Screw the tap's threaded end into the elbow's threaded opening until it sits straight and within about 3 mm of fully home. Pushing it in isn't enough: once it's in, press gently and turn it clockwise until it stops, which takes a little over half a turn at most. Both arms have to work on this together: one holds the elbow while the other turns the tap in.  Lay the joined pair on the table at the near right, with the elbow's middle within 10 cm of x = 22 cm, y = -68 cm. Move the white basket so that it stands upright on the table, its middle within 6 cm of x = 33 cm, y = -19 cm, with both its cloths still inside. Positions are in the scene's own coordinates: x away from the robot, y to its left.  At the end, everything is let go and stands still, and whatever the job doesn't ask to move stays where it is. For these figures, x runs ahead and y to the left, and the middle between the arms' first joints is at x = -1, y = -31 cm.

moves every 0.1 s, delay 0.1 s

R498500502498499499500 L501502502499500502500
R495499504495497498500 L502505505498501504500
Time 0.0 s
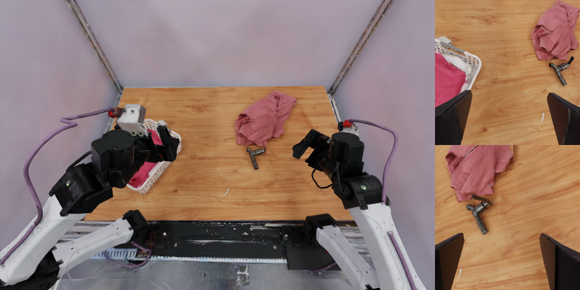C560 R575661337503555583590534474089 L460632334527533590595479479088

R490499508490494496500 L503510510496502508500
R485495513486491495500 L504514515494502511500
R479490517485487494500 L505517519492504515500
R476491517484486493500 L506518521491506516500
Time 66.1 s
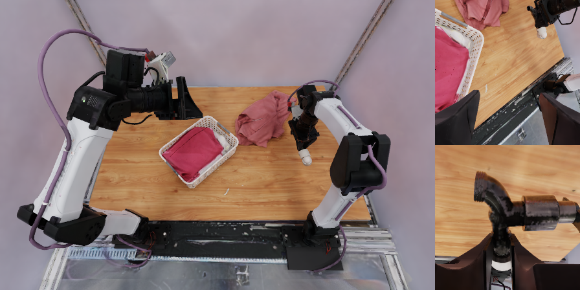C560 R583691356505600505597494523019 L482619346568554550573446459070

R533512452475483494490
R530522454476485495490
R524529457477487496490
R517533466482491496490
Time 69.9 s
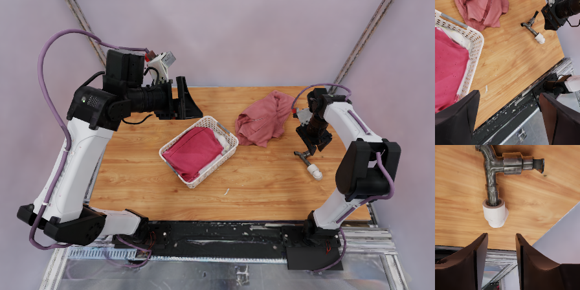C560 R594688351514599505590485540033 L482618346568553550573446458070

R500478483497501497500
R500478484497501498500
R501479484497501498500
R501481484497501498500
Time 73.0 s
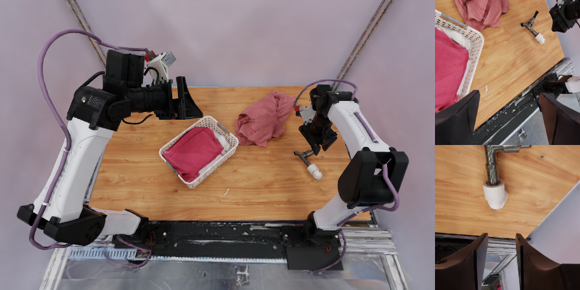C560 R594680347517598506590483540033 L482618346568553550573446458070

hold
hold
hold
hold
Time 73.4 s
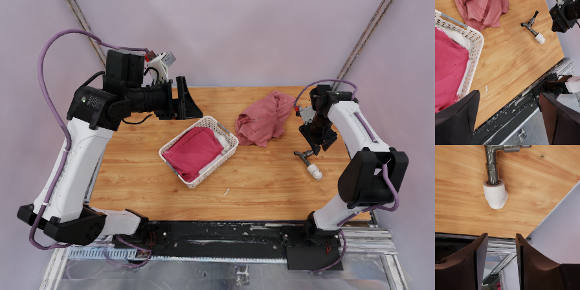C560 R594680347517598506590483540033 L482618346568553550573446458070

hold
hold
hold
hold
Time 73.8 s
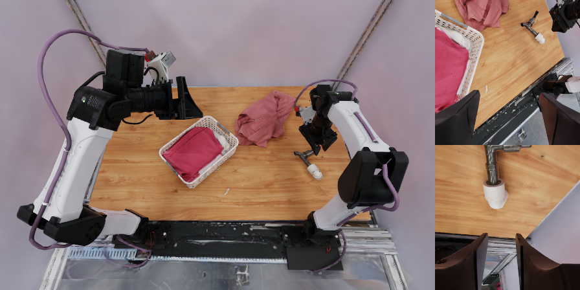C560 R594680347517598506590483540033 L482618346568553550573446458070

hold
hold
hold
hold
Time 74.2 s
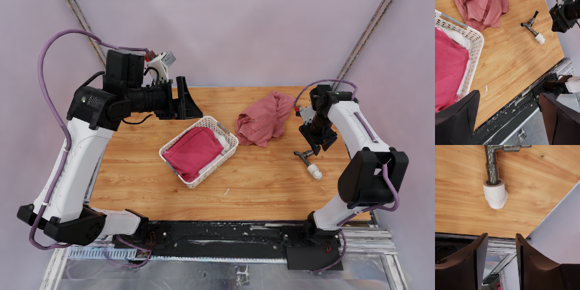C560 R594680347517598506590483540033 L482618346568553550573446458070

done
